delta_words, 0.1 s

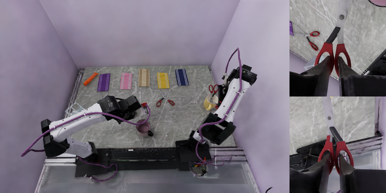R 402 687 385, 10 98 18, 97 -5 -23, 16. L -134 711 344, 9 90 43, 28 40 -88, 15. Camera 923, -1 84 55, 100 2 0

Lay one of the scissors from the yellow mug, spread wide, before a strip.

R left 9 down 13 away 31 tipaway 12 ccw 3 tipright 2 close 16 L right 26 down 13 away 30 tipaway 6 ccw 13 tipright 9 close 15
